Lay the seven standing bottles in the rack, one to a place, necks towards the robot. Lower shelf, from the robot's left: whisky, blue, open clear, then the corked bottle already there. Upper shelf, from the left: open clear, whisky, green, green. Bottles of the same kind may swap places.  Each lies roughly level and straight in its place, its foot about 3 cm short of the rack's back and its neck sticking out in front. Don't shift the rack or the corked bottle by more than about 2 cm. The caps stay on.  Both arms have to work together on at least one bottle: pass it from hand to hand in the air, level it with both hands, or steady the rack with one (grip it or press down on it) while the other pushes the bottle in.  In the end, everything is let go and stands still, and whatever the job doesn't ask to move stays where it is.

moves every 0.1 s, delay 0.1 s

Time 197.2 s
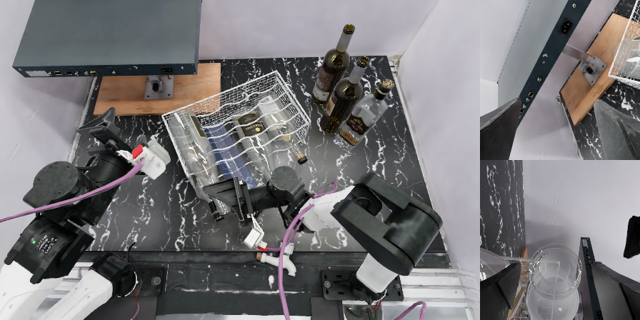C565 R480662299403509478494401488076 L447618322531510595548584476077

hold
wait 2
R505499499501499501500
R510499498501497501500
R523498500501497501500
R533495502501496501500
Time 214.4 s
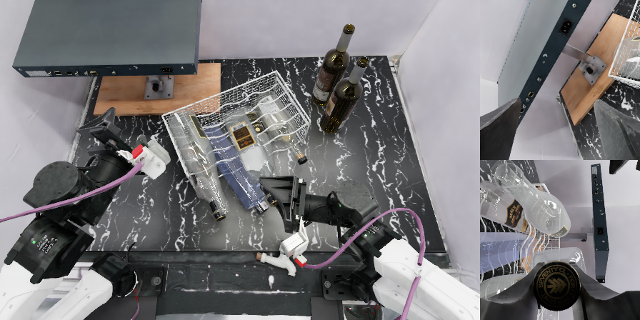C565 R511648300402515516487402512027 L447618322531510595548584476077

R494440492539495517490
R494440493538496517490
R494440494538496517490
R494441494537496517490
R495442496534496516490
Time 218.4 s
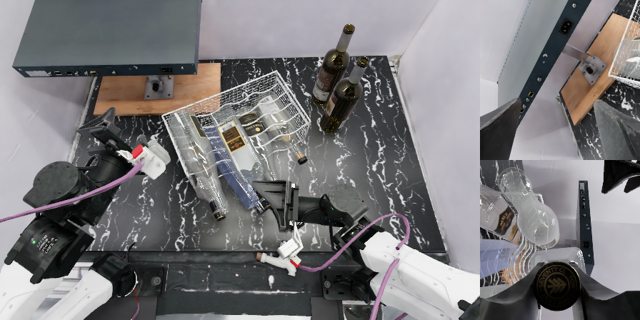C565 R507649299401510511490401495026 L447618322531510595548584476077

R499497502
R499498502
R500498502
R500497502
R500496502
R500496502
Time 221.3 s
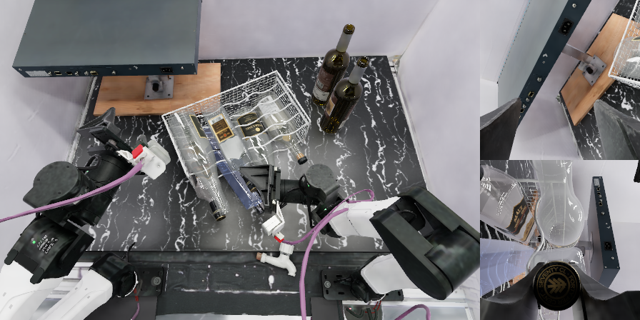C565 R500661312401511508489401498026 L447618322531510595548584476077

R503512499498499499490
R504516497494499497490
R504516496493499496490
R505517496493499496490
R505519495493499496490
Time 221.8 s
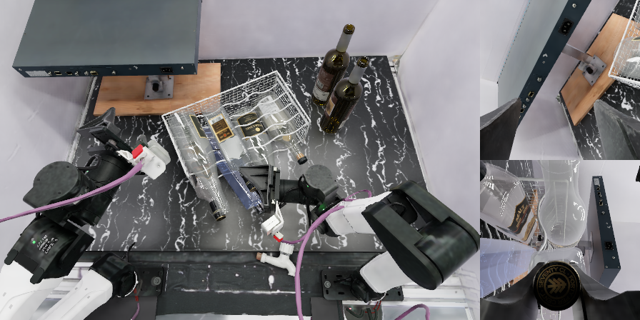C565 R500662313401510508490401497026 L447618322531510595548584476077

R505518496493499496490
R505518496493499496490
R504513496496499497490
R503507497499498498490
R503505497500498499490
R503503497
R503503497501498499540
R503503497501498499540
R503503497500498499539
R506521496491500495506
R507531496485501492500
R507532497484501492500
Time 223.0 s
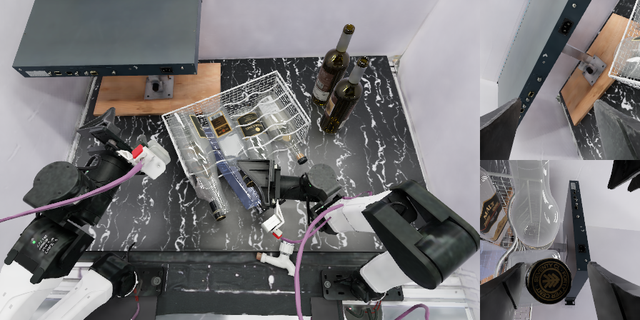C565 R499654313400502507496402482067 L447618322531510595548584476077

R506532497485501492500
R505530497486501492500
R502526497487500493500
R501521497489500495500
R500519498490500495500
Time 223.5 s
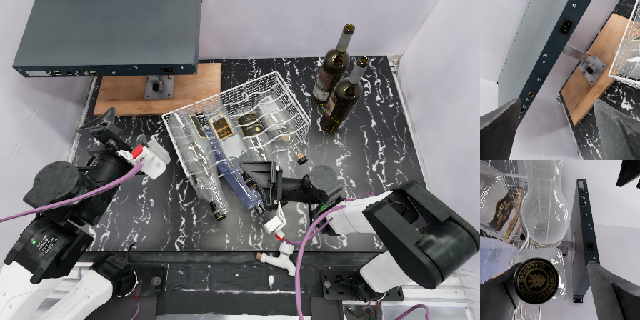C565 R500657312400505508494401487067 L447618322531510595548584476077

R500519498490500495500
R500517499492500495500
R500513499494500496500
R500509499496500498500
R499504499
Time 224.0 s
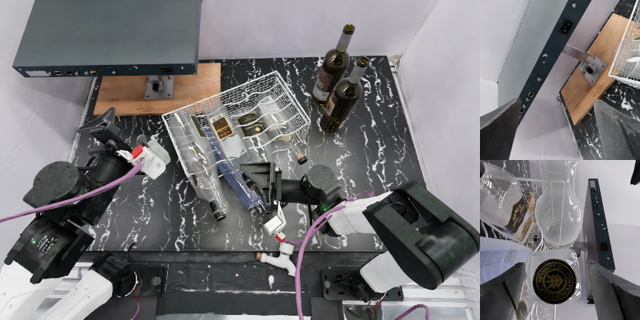C565 R500662312401510507490401495067 L447618322531510595548584476077

hold
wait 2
R504500498501498500500
R509501496501497500500
R520500493501496499500
R530499491501495499500
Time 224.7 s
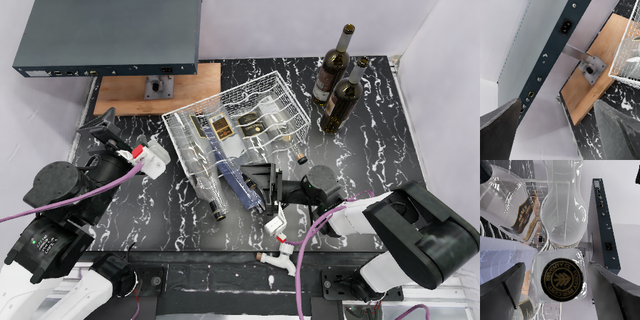C565 R502663312401510507489401497067 L447618322531510595548584476077

R539495492499496500500
R542494493497497501500
R534498492495496500500
R531498499490500500500
R530496507484503500500
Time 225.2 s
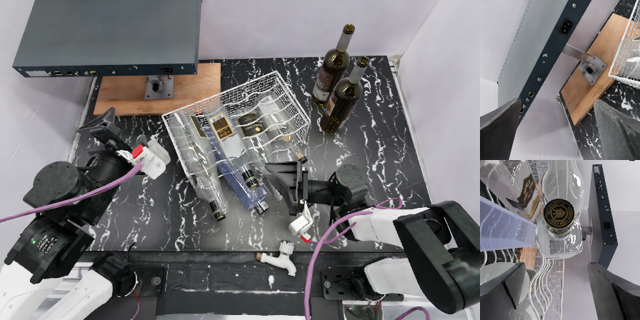C565 R517661312401510510490401500067 L447618322531510595548584476077

R525497508485504500500
R525496514481507501500
R524493519479510501500
R518493518483508501500
R520488521482510502500
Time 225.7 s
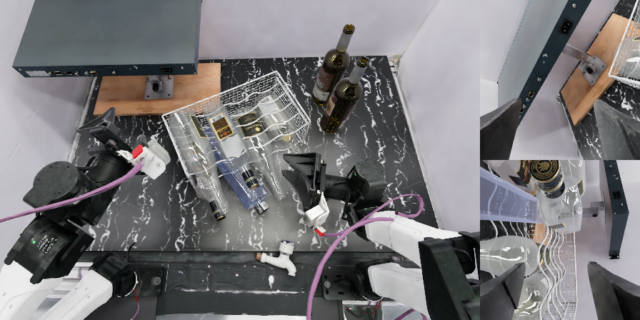C565 R528658318403511520492402518067 L447618322531510595548584476077

R522490522480511502500
R528488527476515503500
R530483529475517503500
R528484527474517503500
R527488525473517503500
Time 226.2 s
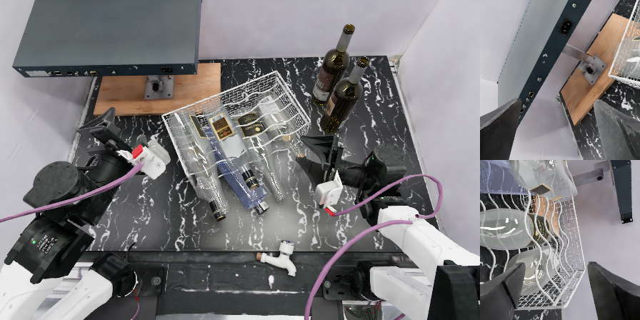C565 R537652326407513533500407538067 L447618322531510595548584476077

R528490523473517504500
R528491521473518504500
R528489519474518504500
R528486518475518504500
R528485516476518504500
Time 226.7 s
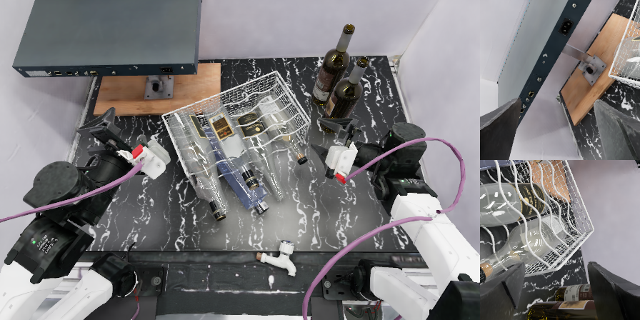C565 R547647335415521548515422561067 L447618322531510595548584476077

R529486515476518504500
R528488514475518504500
R528489513475518505500
R528492513474518505500
R529494512473518505500
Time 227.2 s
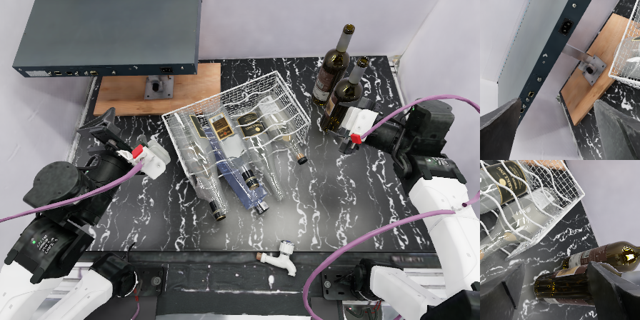C565 R557639341425530559533439572067 L447618322531510595548584476077

R529494511474519505500
R529493510474519505500
R528493508475519505500
R528493507475519505500
R527493506475519505500
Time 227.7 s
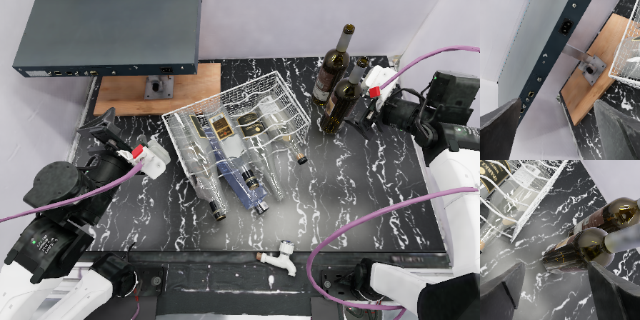C565 R567633347438543565553461576067 L447618322531510595548584476077

R527494506475519505500
R526494506476519505500
R525496506476520505500
R524497506477520505500
R522498508478520505500
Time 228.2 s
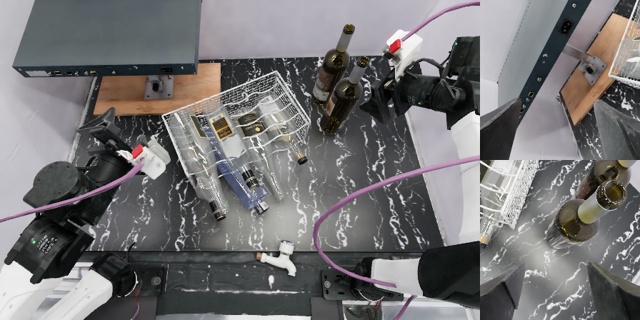C565 R577629351450557565571483569067 L447618322531510595548584476077

R516500505483515504500
R511503506486512503500
R508504507489509503500
R506501511492508502500
R504501511494506502500
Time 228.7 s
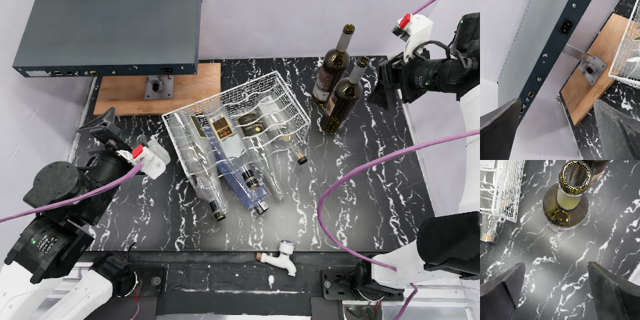C565 R582628354459567562582498557067 L447618322531510595548584476077

R501501509496503501500
R499500509
R497499511
R495499513
R494499512501498500500
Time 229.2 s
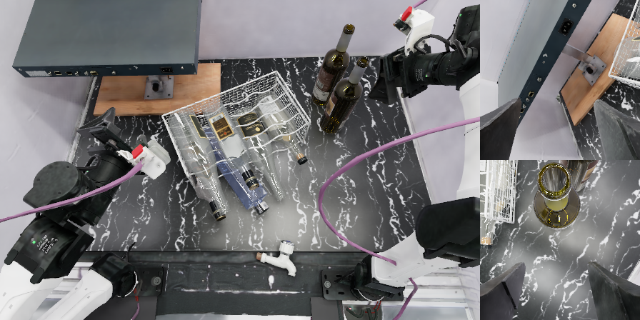C565 R583629356461569561585501552067 L447618322531510595548584476077

R495498509502497500500
R496498507502498500500
R497497506502498500500
R497497506502498500500
R497497506502498500500
R497497506502498500500
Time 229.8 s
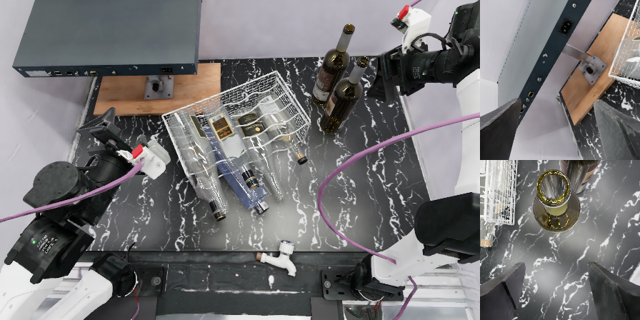C565 R583630358461570560585502553067 L447618322531510595548584476077

R497498505
R498498503
R499498502
R500498502
R499498501
